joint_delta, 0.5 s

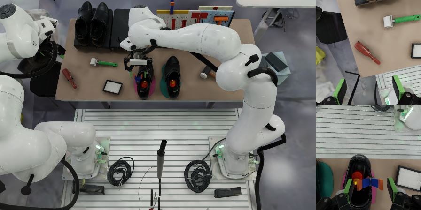R joints 22 29 32 -87 11 97 -129, 332 112 146, -50 6 -87, -3 100 9, 62. L joints -1 -40 14 -142 6 113 21, 382 506 261, 17 -3 -98, -17 -98 0, 81. Camera -262 12 1175, 39 0 -92, 0 -100 0

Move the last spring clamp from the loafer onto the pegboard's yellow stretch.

R499494500491503505500460
